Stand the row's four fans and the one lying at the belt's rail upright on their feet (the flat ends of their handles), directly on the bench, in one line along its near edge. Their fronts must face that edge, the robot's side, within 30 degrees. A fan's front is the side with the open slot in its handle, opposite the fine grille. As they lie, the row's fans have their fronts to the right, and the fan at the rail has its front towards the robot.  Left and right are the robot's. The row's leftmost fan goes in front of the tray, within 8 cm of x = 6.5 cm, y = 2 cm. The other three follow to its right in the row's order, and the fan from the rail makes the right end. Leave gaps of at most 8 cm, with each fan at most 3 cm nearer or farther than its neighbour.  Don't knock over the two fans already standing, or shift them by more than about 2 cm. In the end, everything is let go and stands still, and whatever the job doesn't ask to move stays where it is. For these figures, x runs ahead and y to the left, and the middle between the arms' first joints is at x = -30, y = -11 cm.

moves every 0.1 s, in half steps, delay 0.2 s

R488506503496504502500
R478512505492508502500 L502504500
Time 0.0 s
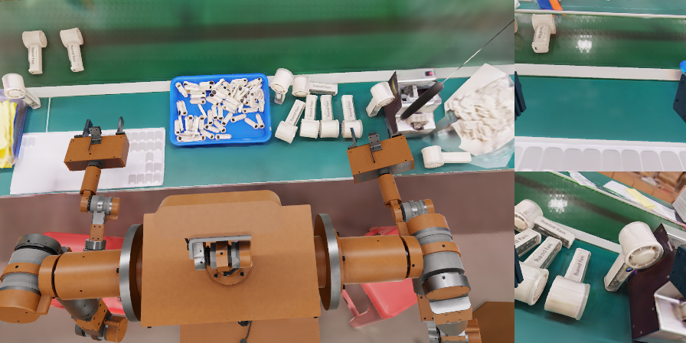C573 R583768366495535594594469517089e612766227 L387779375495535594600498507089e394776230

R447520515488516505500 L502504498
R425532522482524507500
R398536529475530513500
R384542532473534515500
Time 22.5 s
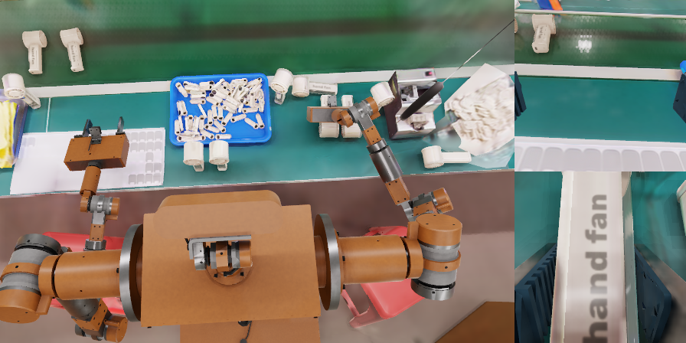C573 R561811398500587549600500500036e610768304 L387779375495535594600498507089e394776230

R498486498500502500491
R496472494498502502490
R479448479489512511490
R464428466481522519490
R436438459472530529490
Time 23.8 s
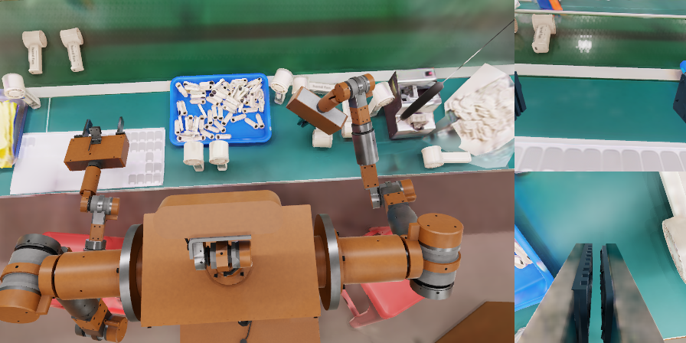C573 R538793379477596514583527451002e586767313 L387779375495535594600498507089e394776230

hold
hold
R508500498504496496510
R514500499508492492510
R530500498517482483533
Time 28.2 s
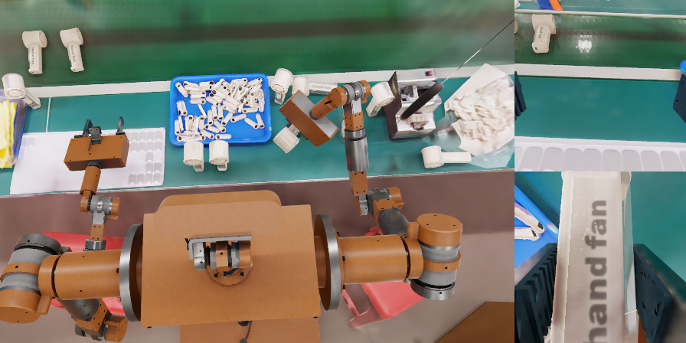C573 R526791369466594506569530434036e576770308 L387779375495535594600498507089e394776230

R418492454462538538490
R418498454462540536490
R420502454462540536490
R436514461466534534490
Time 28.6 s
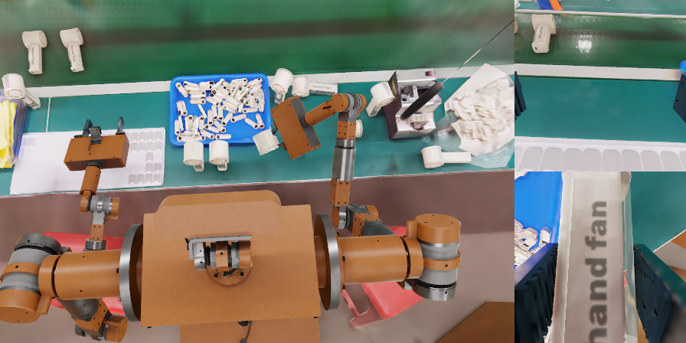C573 R508789360440580495536521409036e560771297 L387779375495535594600498507089e394776230

R448526467470530530490
R469528480479522519490
R487528489487512511490
R496514496494504506490
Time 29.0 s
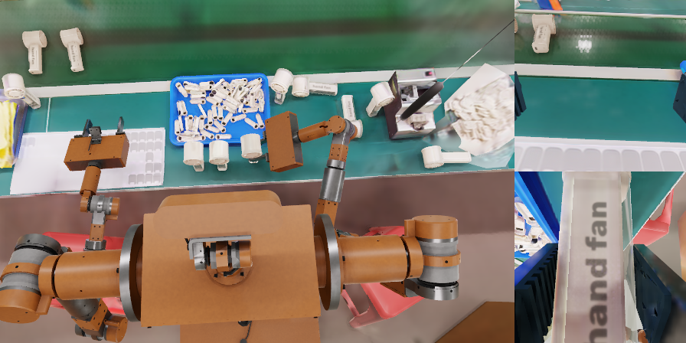C573 R496793352422562495509504400036e549772283 L387779375495535594600498507089e394776230

hold
hold
hold
hold
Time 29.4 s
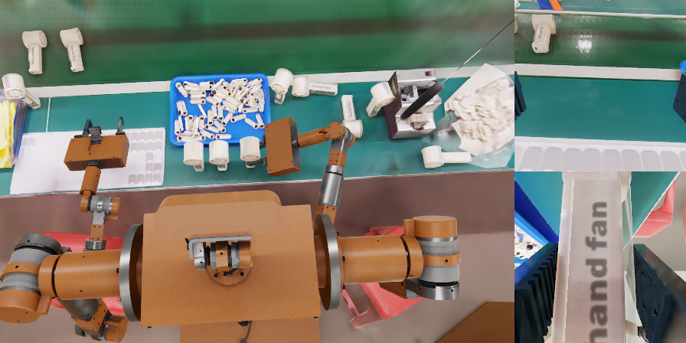C573 R495796351420559495506499400036e548772280 L387779375495535594600498507089e394776230

R492504500
R486508499
R484518499
R484528499
R490524497
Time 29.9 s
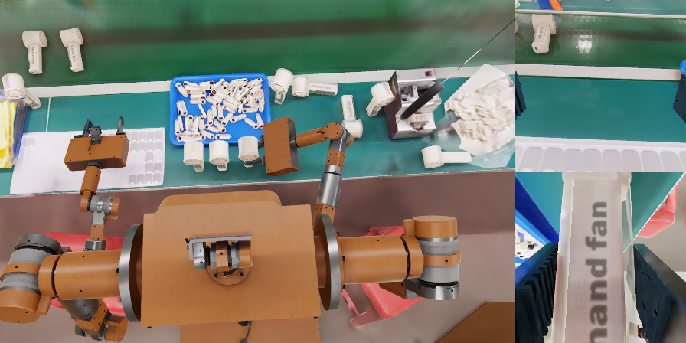C573 R493797352420559496505500400036e547772279 L387779375495535594600498507089e394776230

R498518498
R500510500500500500534
R498502498500500500534
R500500500500500500524
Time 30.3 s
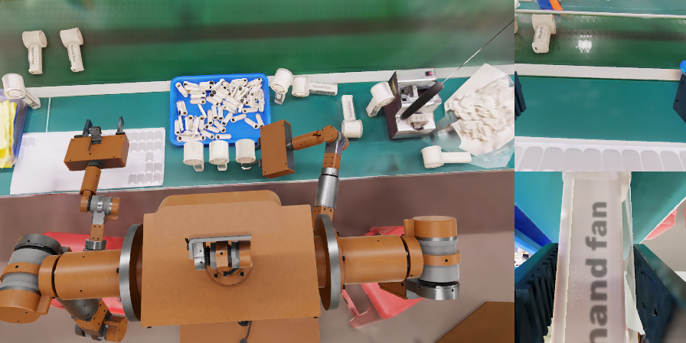C573 R491802352419559496505500400040e547772278 L387779375495535594600498507089e394776230

R500500500500500500512
hold
hold
R512492501
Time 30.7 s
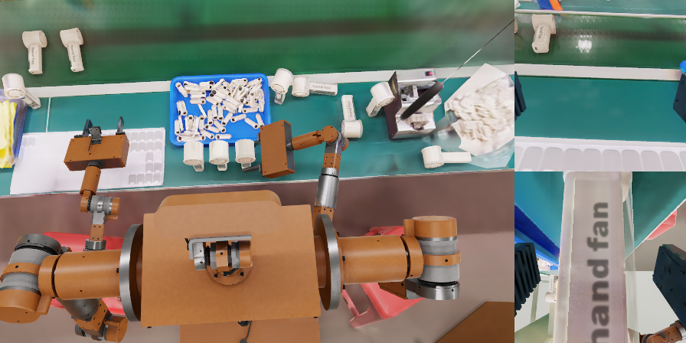C573 R491802352419559496505500400068e547772278 L387779375495535594600498507089e394776230

R522484501502500498500
R548470507506496494500
R572458510509492490500
R595456521517486483500
R611456528523480475500
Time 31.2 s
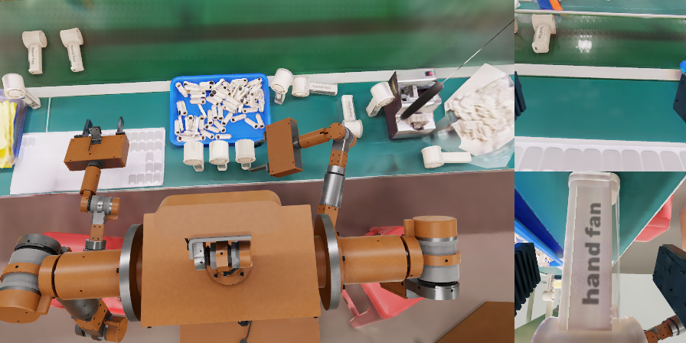C573 R498797352421561495508502400068e551773281 L387779375495535594600498507089e394776230

R612472538532474466508
R604486544538468460508
R592496543538466460507
R586504543538466460505
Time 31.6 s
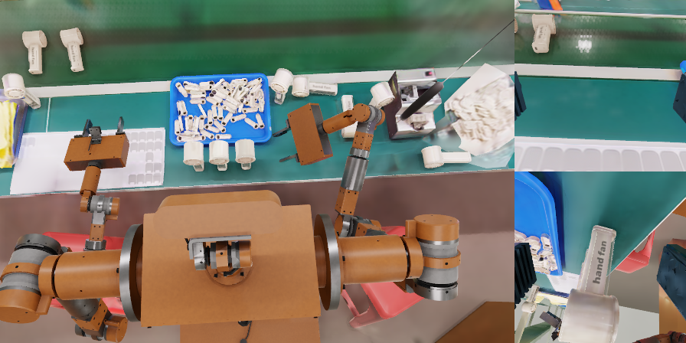C573 R521789358437577496528518406074e566774294 L387779375495535594600498507089e394776230

R584508540538466458505
R580508542538466458500
R582506542538466460500
R582506540536466460500
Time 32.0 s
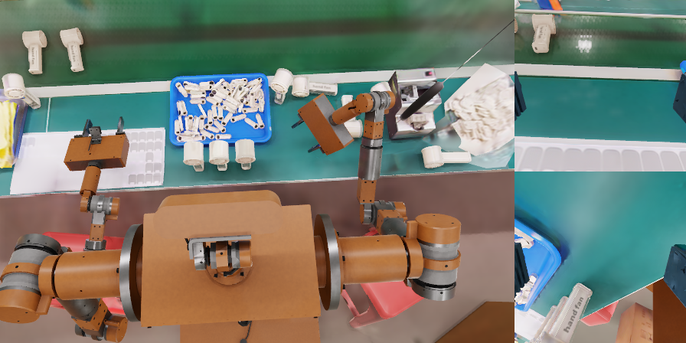C573 R539791367464593508559530425082e582772303 L387779375495535594600498507089e394776230

R584508540536466458500
R584508540538466458500
R582510538536466460500e576496466
R580512538536466460500e574496456
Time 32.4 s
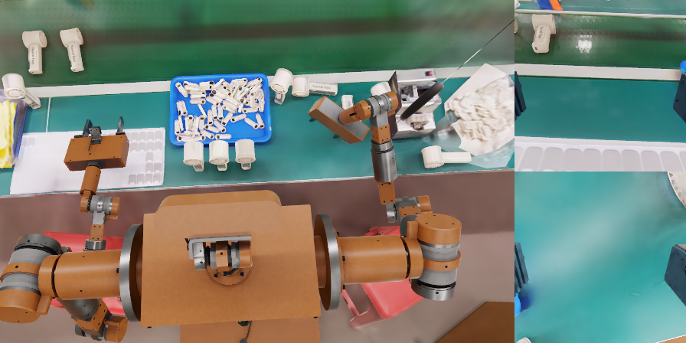C573 R557792377488594531585526454082e599770303 L387779375495535594600498507089e394776230

R564514533532470464500
R553518527526476467500
R531516520517484479500
R516514509509490488500
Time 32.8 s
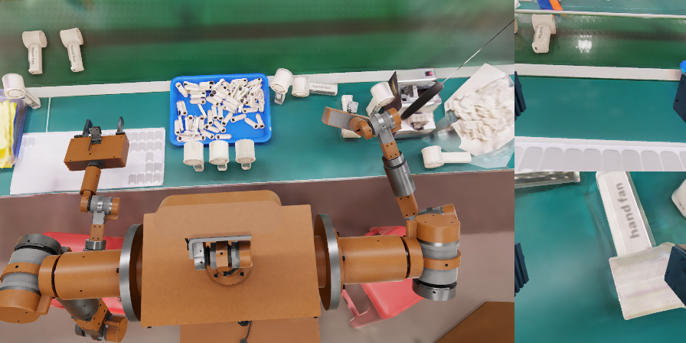C573 R572794386504584554598508481082e614769295 L387779375495535594600498507089e394776230

R504506504504494494500
hold
hold
hold
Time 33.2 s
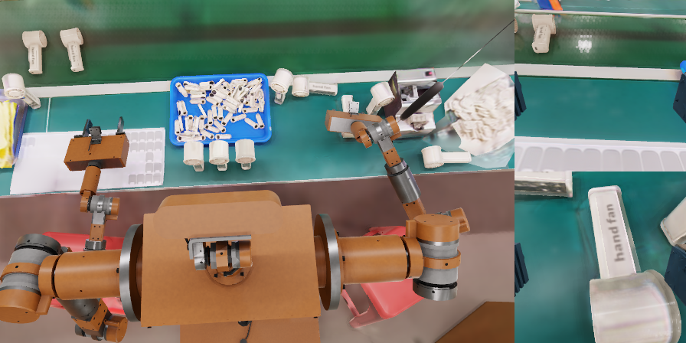C573 R575795388507579561599501488082e619769291 L387779375495535594600498507089e394776230

R500508504
R500514508496500500500
R501528518492500502505
R500538530492500502505
R502544530
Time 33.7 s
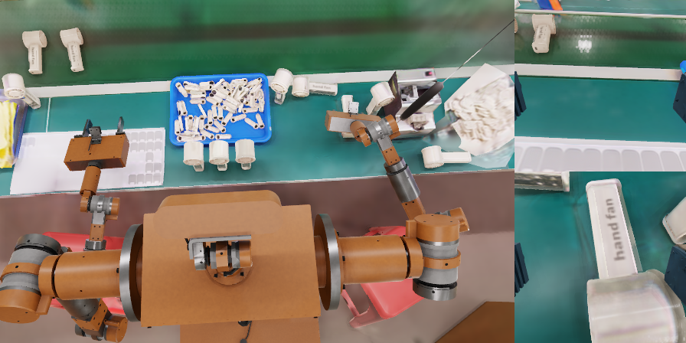C573 R575798389507581559599500488084e619769292 L387779375495535594600498507089e394776230

R500546532
R501536522
R501524514
R501516510
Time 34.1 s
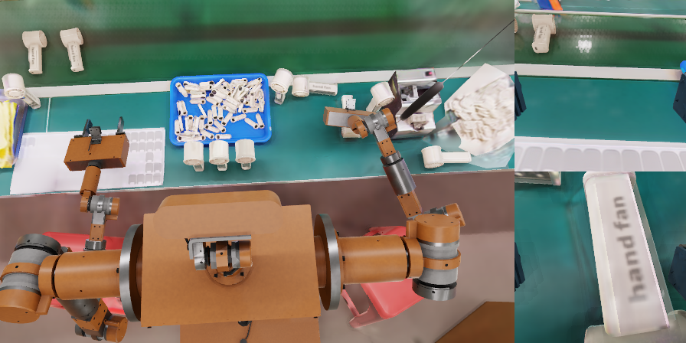C573 R576808396506583556599501488087e617769294 L387779375495535594600498507089e394776230

R502512506
R500506504500500500460
R500502500500500500460
R500498500500500500460
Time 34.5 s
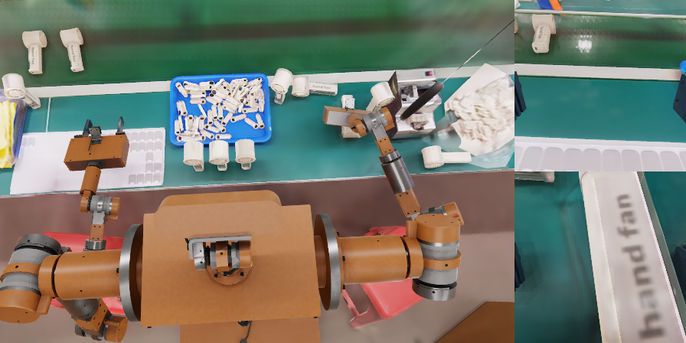C573 R576811398506583556599501488082e616769295 L387779375495535594600498507089e394776230

R498500500500500500462
R498500500500500500474
R500500500500500502486
R500500500500500500492
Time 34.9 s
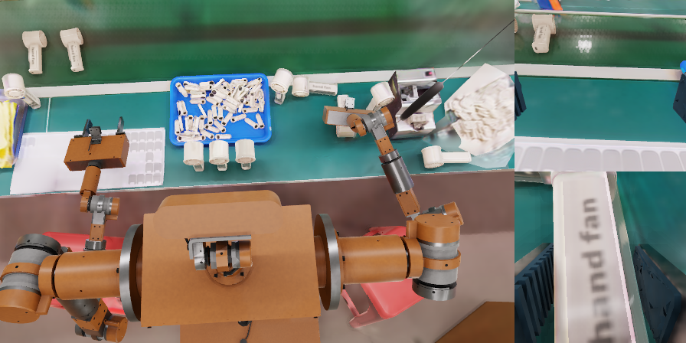C573 R576811398507582556599500488038e616769295 L387779375495535594600498507089e394776230

R500500500500500500492
R500500500500500500492
hold
hold
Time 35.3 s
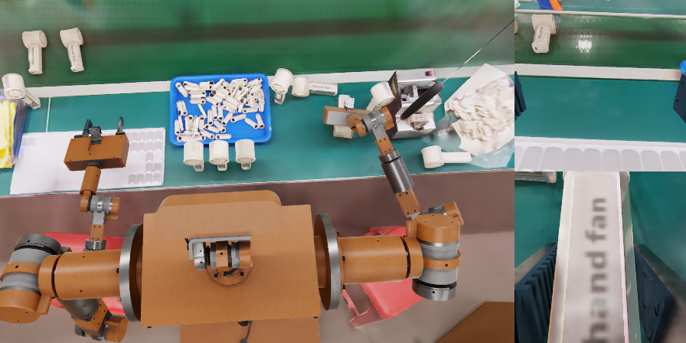C573 R576811398506582556599501488036e616769295 L387779375495535594600498507089e394776230

hold
R498488494
R497476486498502502490
R484454469491508510490
R472436454485516517490
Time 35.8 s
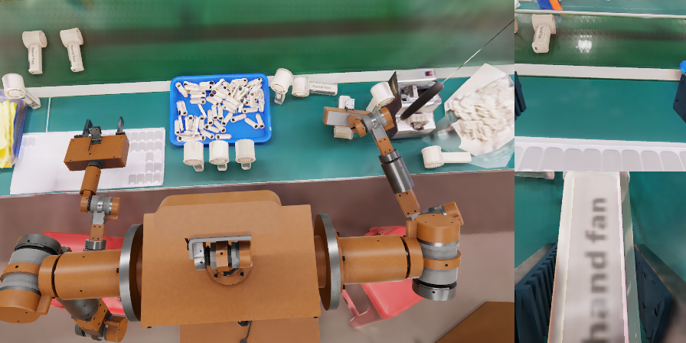C573 R576810396507583555599500488036e615769295 L387779375495535594600498507089e394776230

R449440447476528529490
R431450442468536536490
R421466448466536538490
R422480456466538540490
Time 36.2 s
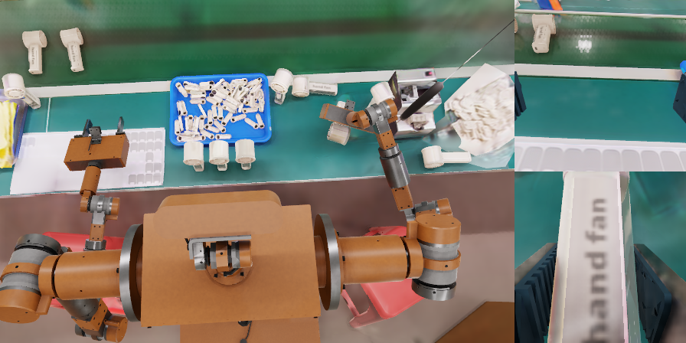C573 R568799385500592540594513470036e608769300 L387779375495535594600498507089e394776230

R422486456466538540490
R422488454466538538490
R420492454464538538490e412510489
R420494454464538540490e411510479
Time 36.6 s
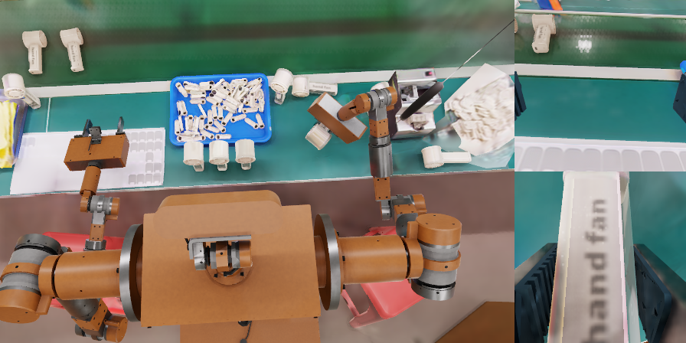C573 R551794374480596518574527439036e591771305 L387779375495535594600498507089e394776230

R419494450464538540490
R419496450464538540490
R419500450464538540490
R419504450462538540490
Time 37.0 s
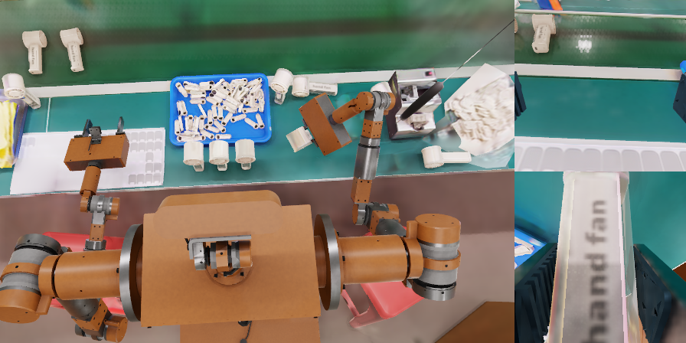C573 R534792364454589501544524413036e574773300 L387779375495535594600498507089e394776230

R428510458466534534490
R438514467472530531490
R459516478481518521490
R475516487487510511490
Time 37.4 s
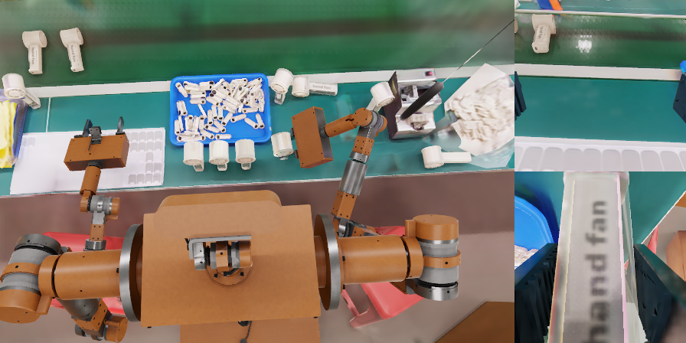C573 R518793355431572496513507401036e559774289 L387779375495535594600498507089e394776230

R488508495494506506490
R496502498
hold
hold
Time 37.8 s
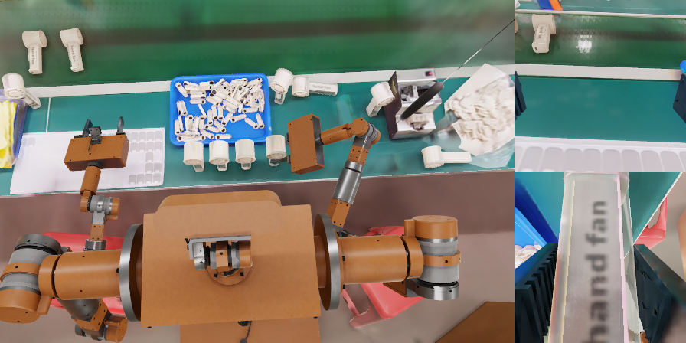C573 R514796353425566496505500400036e554774284 L387779375495535594600498507089e394776230

hold
R494504500
R486508499
R482518497
R484528497
R490524497
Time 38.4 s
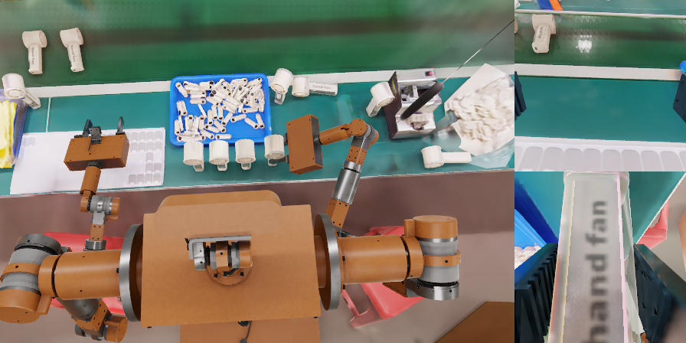C573 R512797353425566497504500400036e554774283 L387779375495535594600498507089e394776230

R498516498
R500508500500500500534
R500504500500500500534
R500502500502500500524
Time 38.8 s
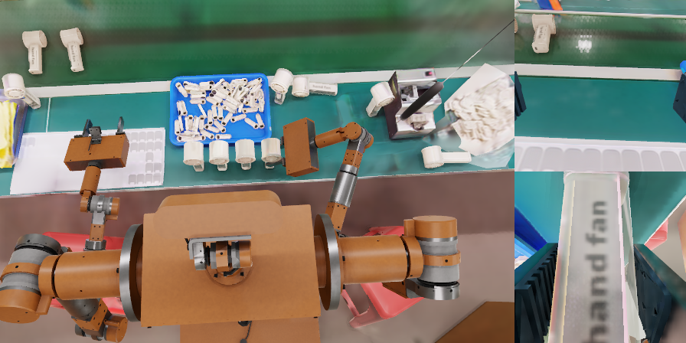C573 R510802353424565496505499400040e553774281 L387779375495535594600498507089e394776230

R500500500502500500512
hold
hold
hold
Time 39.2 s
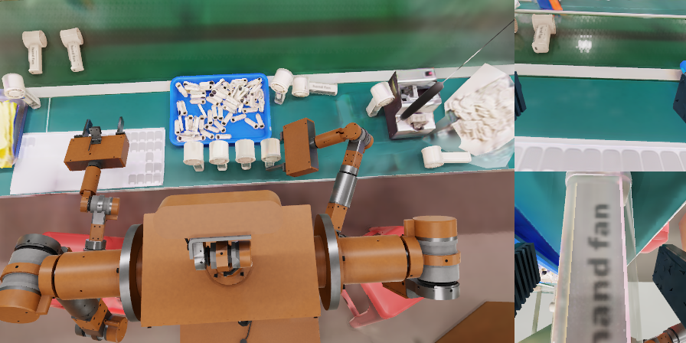C573 R510802353424565497505500400068e553774281 L387779375495535594600498507089e394776230

R510492501
R518484501500500498500
R540468506500500492500
R559454513501500490500
R578452540503504474500
R589454561504506460500
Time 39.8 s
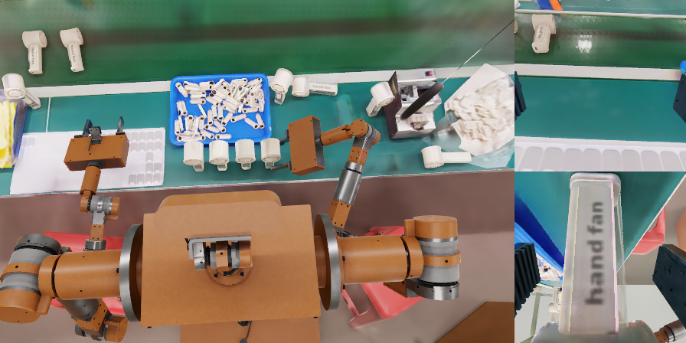C573 R516797353427568496505500400068e556774285 L387779375495535594600498507089e394776230

R570476580505506448500
R551500591507508440500
R537508596507506440500
R533514602505506438500
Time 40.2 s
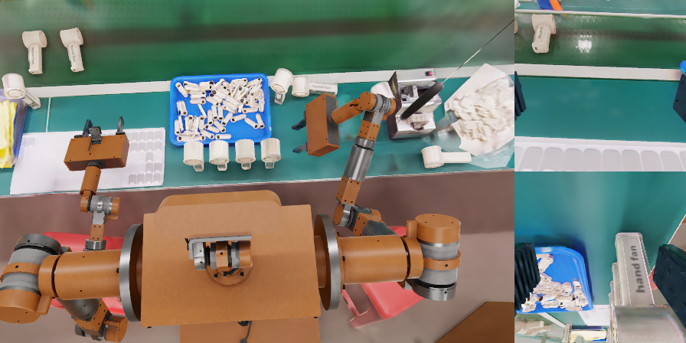C573 R533791366453588501500501400068e563770303 L387779375495535594600498507089e394776230

R532510608505506440500
R532504614505506444500
R532498614503504452500
R532492614502504458500
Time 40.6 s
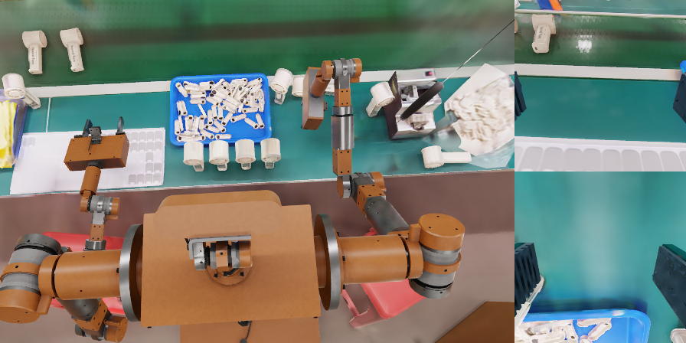C573 R541794389498600505496505400068e564760321 L387779375495535594600498507089e394776230

R527490602504504464495
R524490585504504466495
R515494551501502476500e464438536
R505494524501502484500e469462516
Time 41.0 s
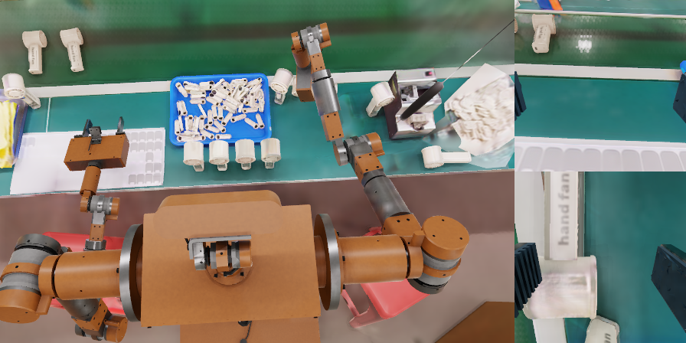C573 R548794412530595507494509401065e559744338 L387779375495535594600498507089e394776230

R498500508500500492500
hold
hold
hold
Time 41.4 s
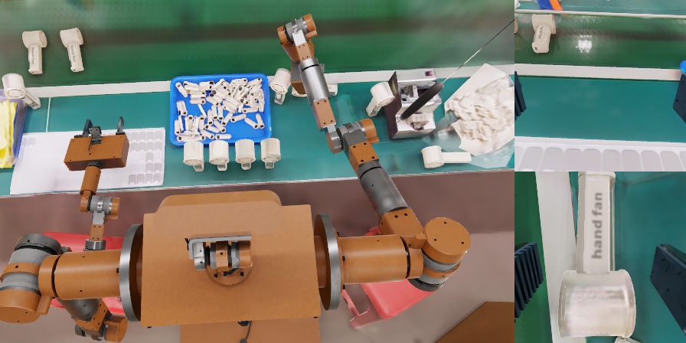C573 R549794417540592507494510401065e554736342 L387779375495535594600498507089e394776230

hold
R504506500502500504500
R510512501504500506500
R522530501507500510494
R528544501509500513494
R528554501506502506500
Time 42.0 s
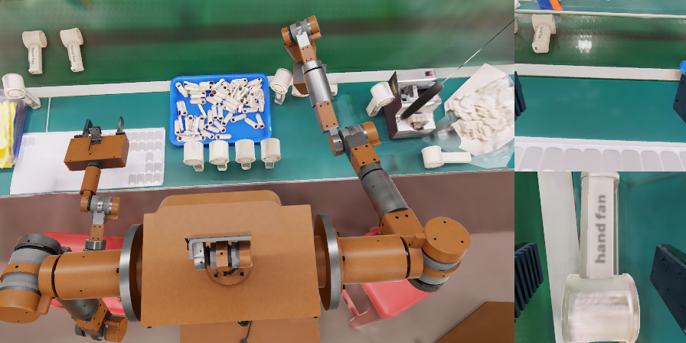C573 R551795418536593510494513401063e556739341 L387779375495535594600498507089e394776230

R524558503
R516544503
R510528503
R506520500500500502467
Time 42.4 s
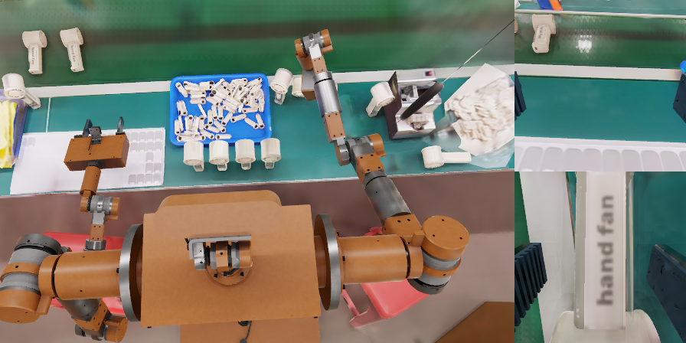C573 R556806419533594514493517402060e561745337 L387779375495535594600498507089e394776230

R504514500500500502467
R504508500500500500477
R502500500498500500489
R500500502500500500491
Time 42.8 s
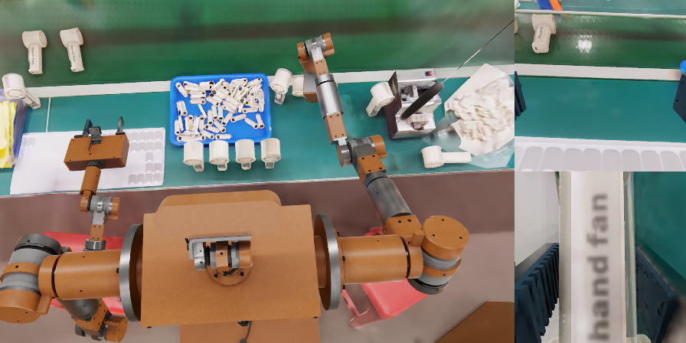C573 R557810419532594513493516402037e562746337 L387779375495535594600498507089e394776230

R500500502502500500492e492502496
R500500500500500500492
hold
hold
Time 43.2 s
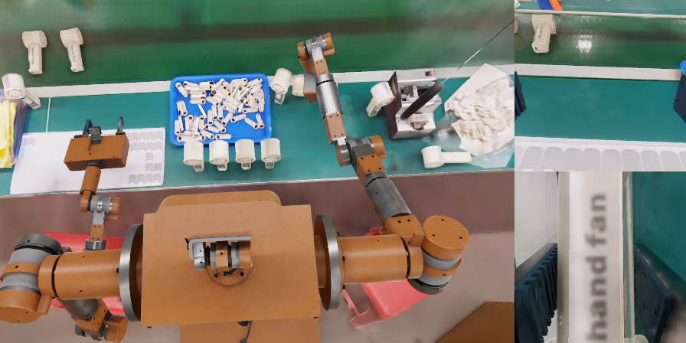C573 R557810420532594513494516402036e561746336 L387779375495535594600498507089e394776230

hold
hold
R506490498
R514480499
R527456485504500506490
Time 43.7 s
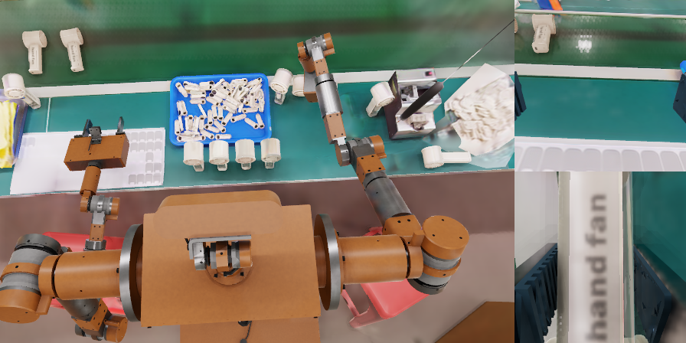C573 R557809419532594513494516402036e562746336 L387779375495535594600498507089e394776230

R536434472505500510490
R517438439509500517490
R495448406515498525490
R476466393514498529490
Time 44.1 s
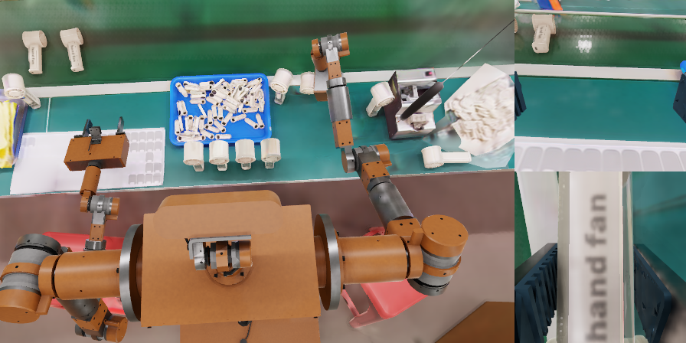C573 R562799414526595516492519402036e566752331 L387779375495535594600498507089e394776230

R464484386513500529490
R458488384508500536490
R456492384506498544490e472546394
R458496386501498552490e466536394
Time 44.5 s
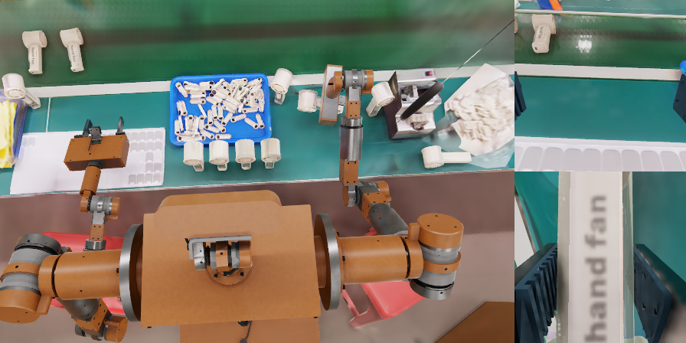C573 R556791391503596526487526404035e568767311 L387779375495535594600498507089e394776230

R454500383495498558490
R459504406497498560490
R460510420497498562490
R465518440495500564490
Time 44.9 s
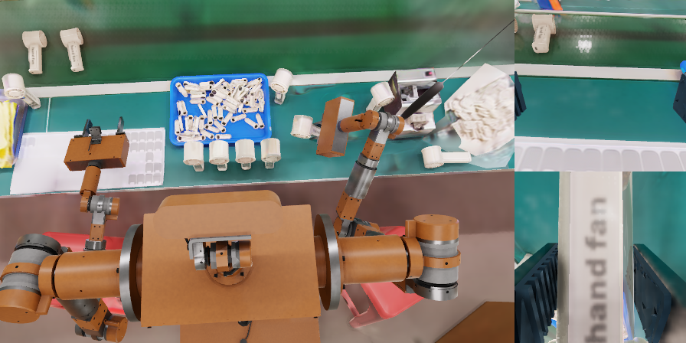C573 R545789367463589527479520404035e562774290 L387779375495535594600498507089e394776230

R466522458497502564490
R471522472497502556490
R475522483498500546490
R482516493498500532490
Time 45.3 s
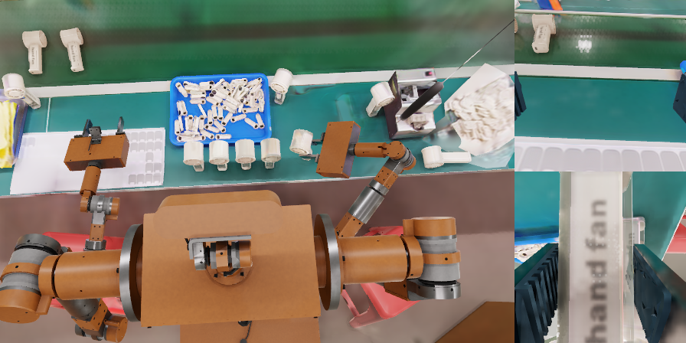C573 R537792356426562525473506404035e556775275 L387779375495535594600498507089e394776230

R490510497499500518490
R496504500502500508490
hold
hold
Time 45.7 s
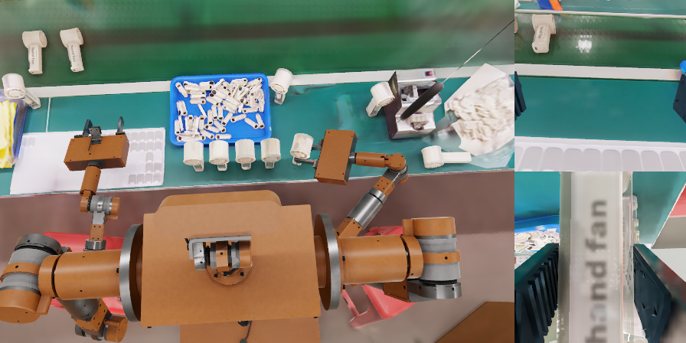C573 R534795354414545524472499404035e554775272 L387779375495535594600498507089e394776230

hold
R492504500
R486510497
R484520497
R484528497
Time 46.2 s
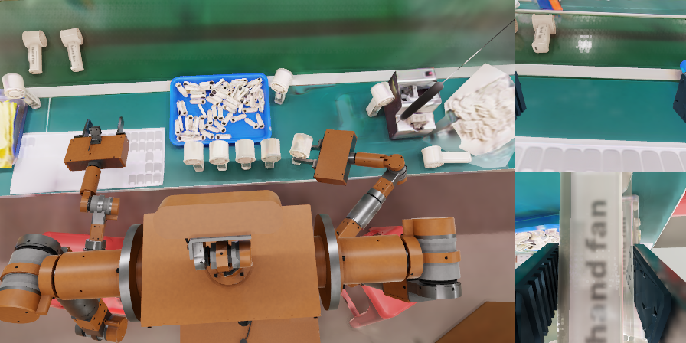C573 R533796354414545525472500404035e554775272 L387779375495535594600498507089e394776230

R490524497
R498518500
R500508500500500500534
R500502500500500500534
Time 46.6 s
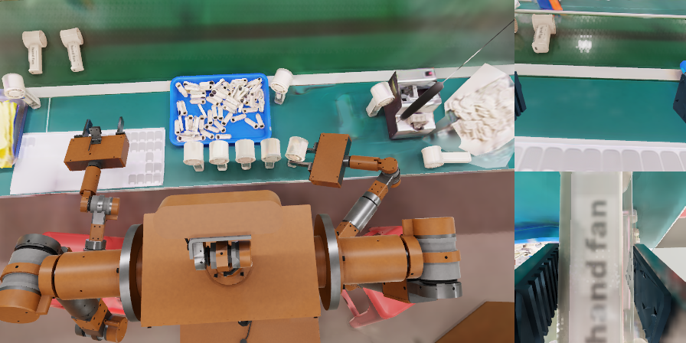C573 R530801354414544525472500404035e552774270 L387779375495535594600498507089e394776230

R500502500500500500525
R500500500500500500512
hold
hold
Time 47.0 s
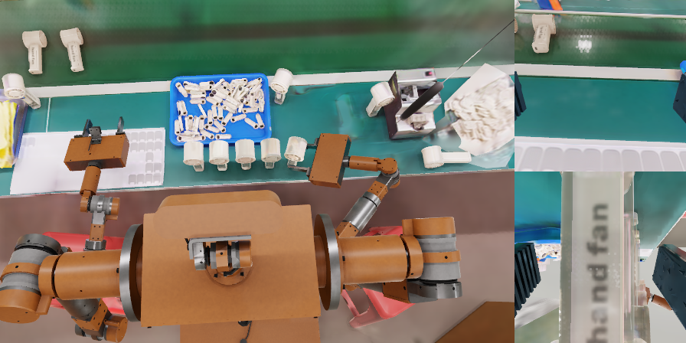C573 R530801354414544525472500404068e552774270 L387779375495535594600498507089e394776230

hold
R510494497
R522490493
R549478489
R569464482
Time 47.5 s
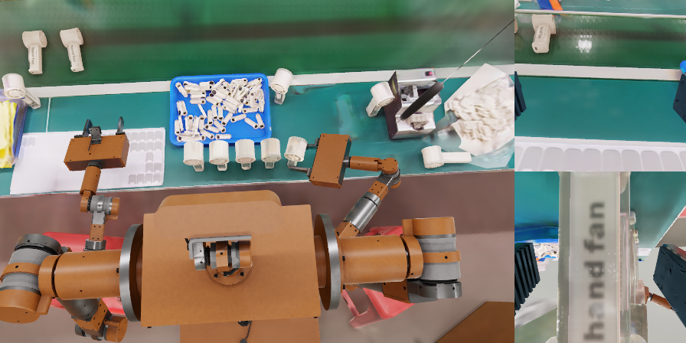C573 R531801353414544525472499404069e553775270 L387779375495535594600498507089e394776230

R575464480
R575464482
R555474487
R532486494
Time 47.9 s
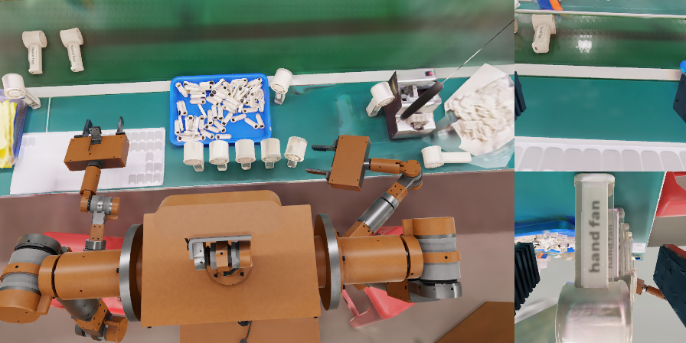C573 R545793349414544524473499404069e561777271 L387779375495535594600498507089e394776230

R512494497
hold
hold
hold
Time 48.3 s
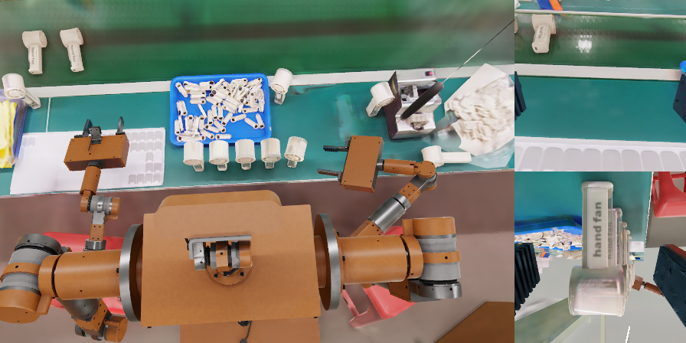C573 R551791348414545525472500404069e566777273 L387779375495535594600498507089e394776230

hold
hold
hold
hold
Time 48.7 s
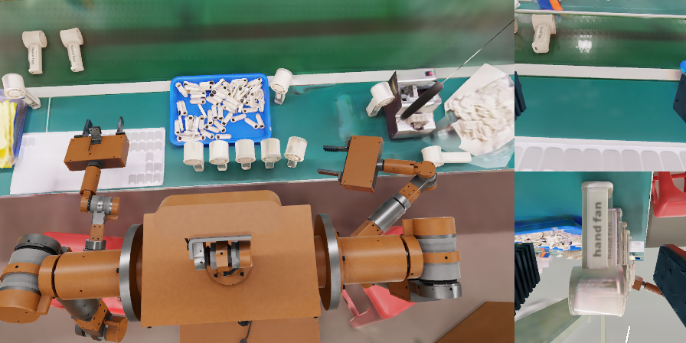C573 R551791348414545525472499404069e565777273 L387779375495535594600498507089e394776230

hold
hold
hold
hold
